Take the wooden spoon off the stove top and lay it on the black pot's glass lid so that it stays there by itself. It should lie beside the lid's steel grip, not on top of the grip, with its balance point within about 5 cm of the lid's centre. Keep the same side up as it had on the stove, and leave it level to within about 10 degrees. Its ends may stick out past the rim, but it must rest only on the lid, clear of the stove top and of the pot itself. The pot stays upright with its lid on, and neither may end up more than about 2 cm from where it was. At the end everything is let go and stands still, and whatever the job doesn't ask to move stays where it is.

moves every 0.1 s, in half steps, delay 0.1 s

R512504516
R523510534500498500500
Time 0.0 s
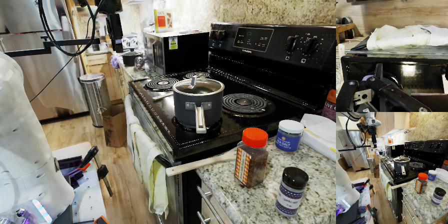C527 R457528415502600494464506593088e377450329

R547520571502494500500
R570528605502492500500
R590538630502488502500
R604546645500486502500
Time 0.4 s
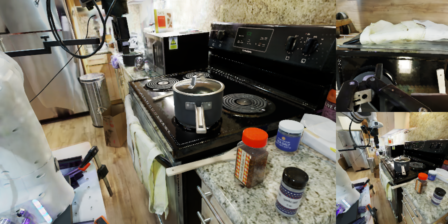C527 R463532425503600496461504592088e386447336

R611554652499484504500
R610558656501482504500
R608562658501482506500
R608564658503482505500
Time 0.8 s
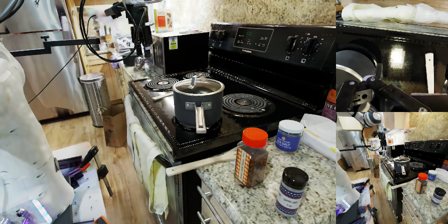C527 R477540445502600497453504588088e408444351

R606570657503484505500
R604574657503484505500
R599582652504486503500
R595586647506488503500
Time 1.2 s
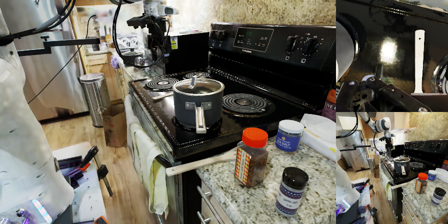C527 R491551464501600498444502583088e431449366

R582584631504492503500
R570578615504494503500
R556560588
R548542569
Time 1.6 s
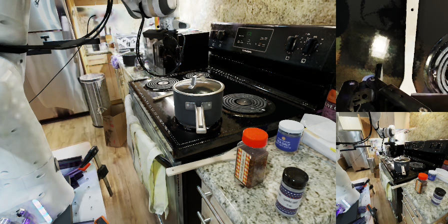C527 R500564480498600500440499580088e447459377

R533520544
R524504526
R518494513499502494500
R513490506497502493500
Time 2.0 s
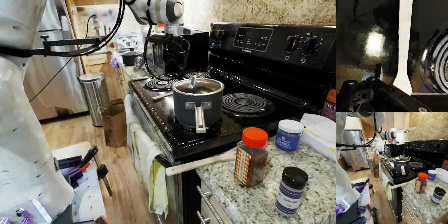C527 R502567485497600501440497580088e452465381

R512492502497502495500
R508494499
R505498497
R503502496
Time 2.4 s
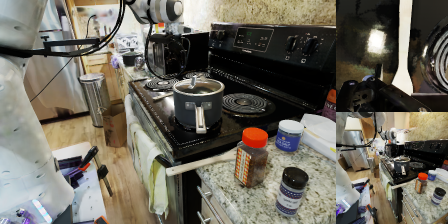C527 R504566485500600501440499580088e452465382

R501502496
hold
hold
hold
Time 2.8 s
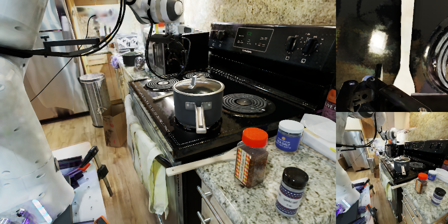C527 R504566485499600500441500580088e452466382

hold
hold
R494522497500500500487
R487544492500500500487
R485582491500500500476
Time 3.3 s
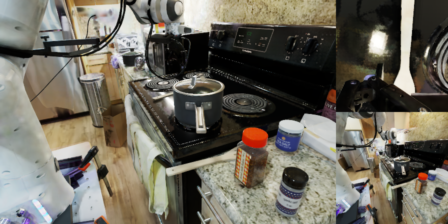C527 R504568485499600499441500580077e452466383

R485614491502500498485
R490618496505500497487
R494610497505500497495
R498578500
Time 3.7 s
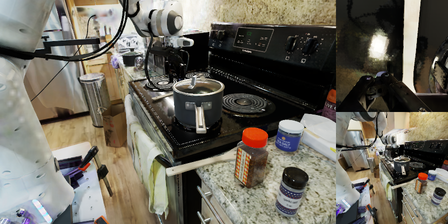C527 R502584483498600497440501580062e454470385

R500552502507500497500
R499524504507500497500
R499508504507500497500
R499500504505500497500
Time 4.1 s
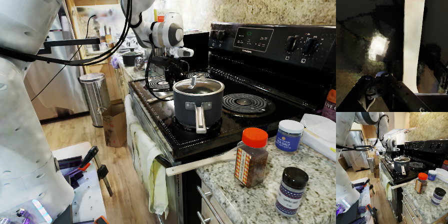C527 R502590483498600497440501580062e456473387

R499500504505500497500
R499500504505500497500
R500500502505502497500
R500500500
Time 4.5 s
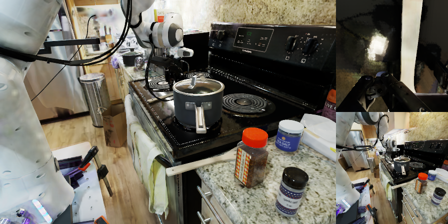C527 R502590484499600498440501580062e456473387

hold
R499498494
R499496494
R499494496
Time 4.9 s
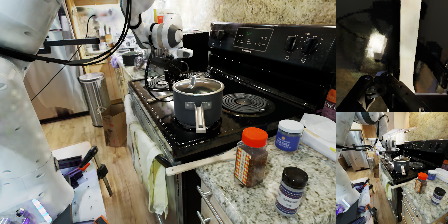C527 R502591484499600500441500581062e456473387

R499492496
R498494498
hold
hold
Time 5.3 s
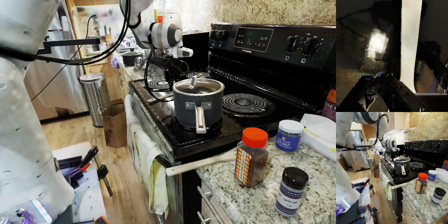C527 R502590483500600500441500581062e456472386

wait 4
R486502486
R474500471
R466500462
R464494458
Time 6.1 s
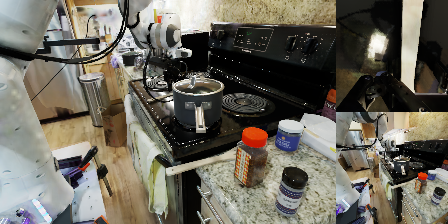C527 R499591481500600499441501581062e455470385

R475492466
R483490477
R490492488
R493494495
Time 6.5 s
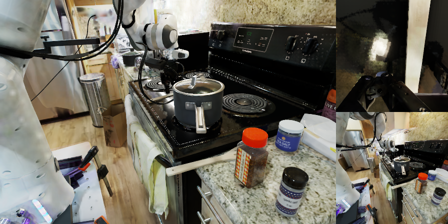C527 R497591477501600498441502580062e453467383

R494496499
R496496501
R493498503
R493498503
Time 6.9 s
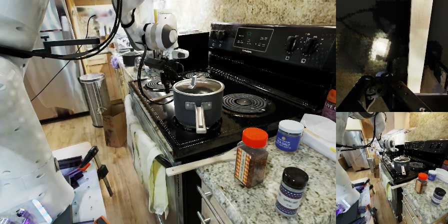C527 R497590477501600499441501581062e452466383

R495498503
hold
hold
hold
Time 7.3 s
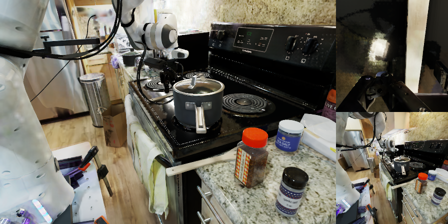C527 R496590477500600499442500581062e452466382

hold
R502500500500498500460
R500500500500498500460
R500500500500500500460
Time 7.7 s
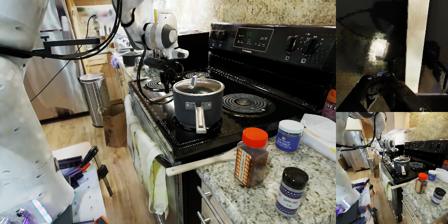C527 R496590477500600499441500581050e452466382

R500500500500500500460
R500500500500500500460
R500500500500500500468
R500500500500500500478
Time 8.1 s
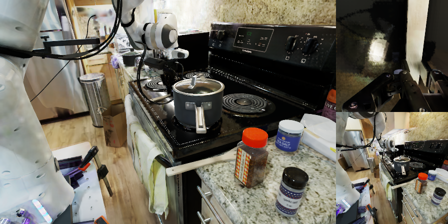C527 R496590477500600500441500581021e452466382

R500500500500500500479
R500500500500500500479
R500500500500500500479
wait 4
R500482500
R500464498
R504426488
R504394476500498500490
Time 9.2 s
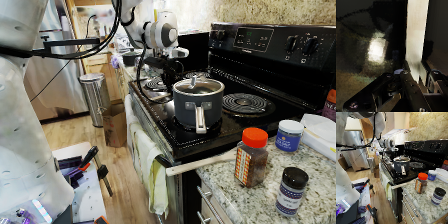C527 R497587478500600501441499581021e451464380

R505364446496492499490
R507346420496488499490
R508348390494484499490
R509354368494482499490
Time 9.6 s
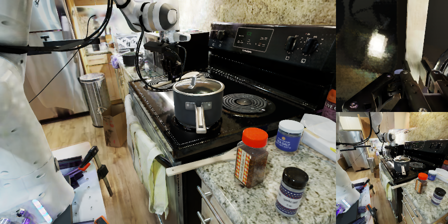C527 R499566472500600503437498578021e444456373

R511374348494480499490
R510388338494480499490
R512406330494478499490
R513418324494478499490
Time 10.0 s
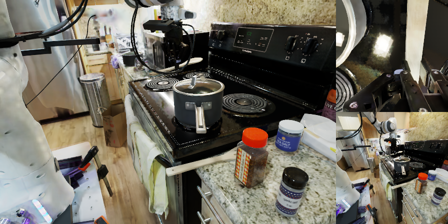C527 R503548451500600502429498571021e430447361

R513434320496480499490
R513446320496482499490
R511462336498484500490
R507476355498488500490
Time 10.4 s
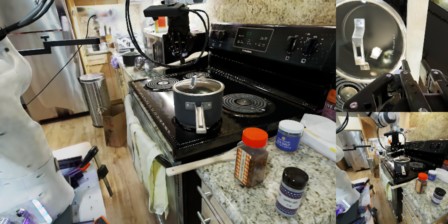C527 R508540425500600501423500564021e416443353

R501486393498492500490
R496494422
R495496459
R495494481
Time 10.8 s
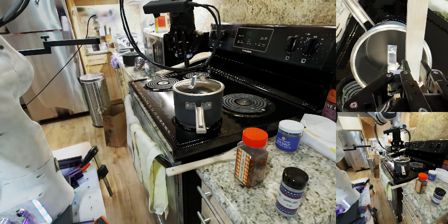C527 R508539411501600501421500561021e409442349

R497494493
R498492498
R500492498
R500492498
R500492498
R500494498
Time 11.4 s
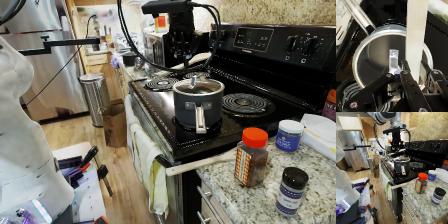C527 R508539410501600501421501561021e408442348

R500496500
hold
R500496502
R502498502
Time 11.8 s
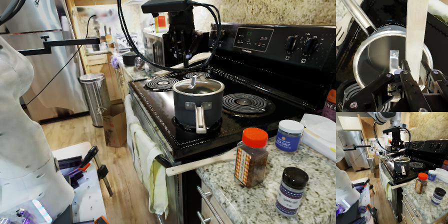C527 R508538410501600501421500561021e407442348

R502498502
hold
hold
hold
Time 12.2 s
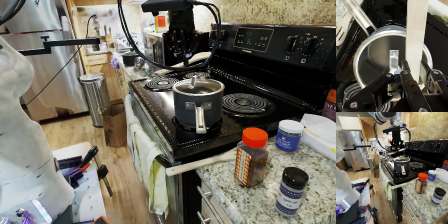C527 R508538410501600501421500561021e408442348

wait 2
R499520508
R496540513
R496566513500504500490
R498588512
R503586509501506496490
R505574507501506496490
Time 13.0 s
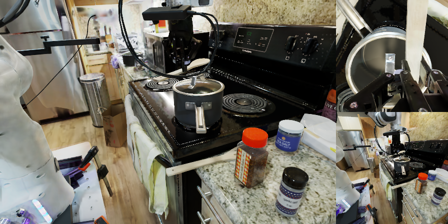C527 R507547411498600500420498561021e411442349

R505554505501504494490
R505540505501504492490
R505526505501504492490
R503518505499504492490
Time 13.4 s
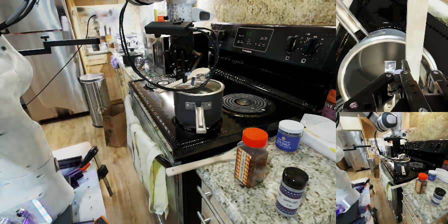C527 R507553411497600501421497561021e414442350

R503512505499504492490
R505510505499504492490
R505510505499504492490
R505510505499504492490
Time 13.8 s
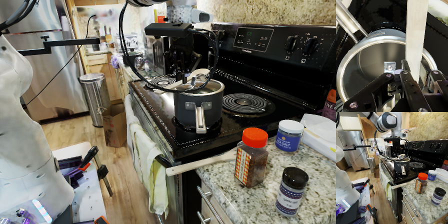C527 R507553412498600501421498561021e414442350

R504508501499502494490
R503506496
R503502494
R503500494
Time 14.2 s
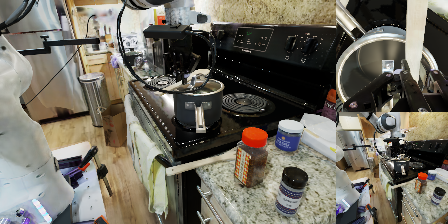C527 R507555412500600501422500562021e414442350

R503498494
R501496496
hold
hold
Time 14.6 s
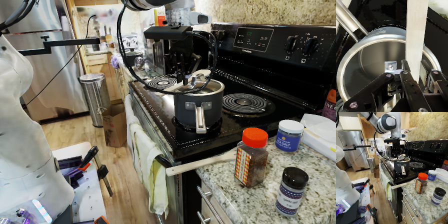C527 R507555412500600500422500562021e414442351

hold
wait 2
R498498500500500500514
R498500498500500500509
R498500498500500500509
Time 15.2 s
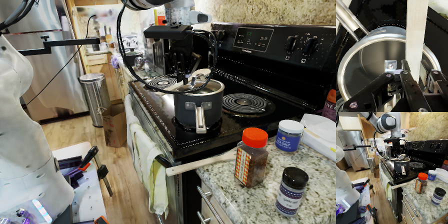C527 R507554412501600501422500562027e414442350

hold
hold
hold
hold
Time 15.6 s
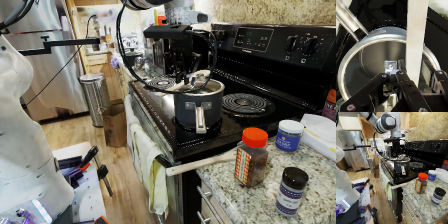C527 R507554412501600500422500562030e413442350

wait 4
R500484502
R500468502
R500434502
R498406502
R498384502499500504540
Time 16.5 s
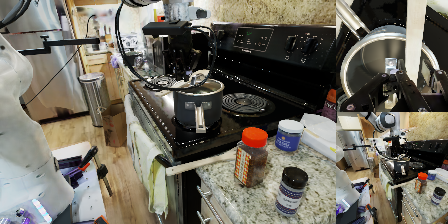C527 R507549412502600500422502562030e410442349

R498374502501500504540
R498394502501500506540
R498418502501500506540
R498452502501498508538
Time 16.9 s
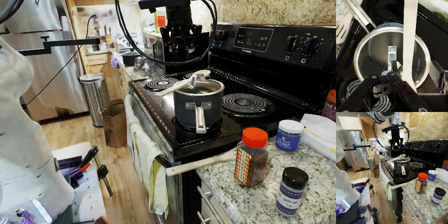C527 R507532411504600500422503563059e405442348

R497478504503498509530
R499492504503498509521
R500496502503498509512
R499498504503498509500
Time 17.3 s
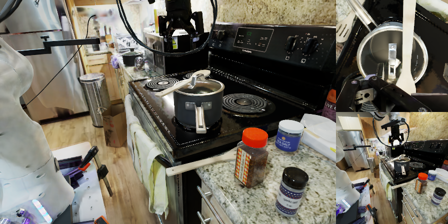C527 R507530411504600500422503563088e405442347

R497498504503498509500
R499496506503498507500
R501498508503500507500
R500500510
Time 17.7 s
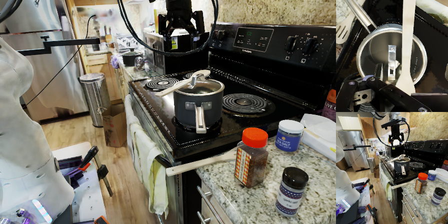C527 R507529411501600500422501562088e405442347

R501502508
R501502506
hold
hold
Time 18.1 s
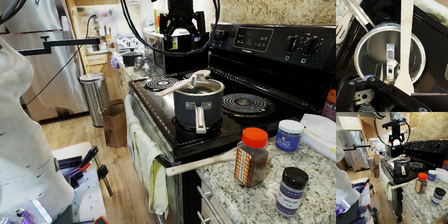C527 R507529412500600501422499562088e407442348

hold
hold
hold
hold
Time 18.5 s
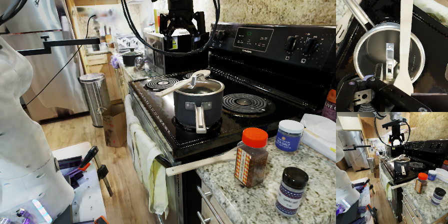C527 R507529412500600501422499562088e407442348

hold
hold
hold
hold
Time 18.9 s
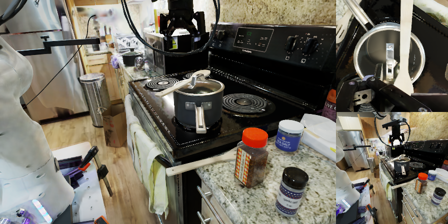C527 R507529412500600501422499562088e407442348

hold
hold
hold
hold
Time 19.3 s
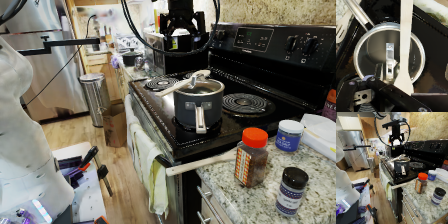C527 R507529412500600501422499562088e407442348

hold
hold
hold
hold
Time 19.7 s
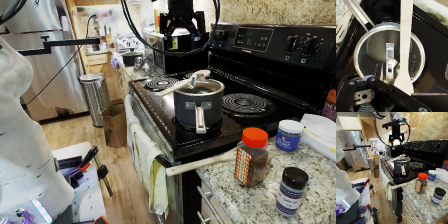C527 R507529412500600501422499562088e407442348

done
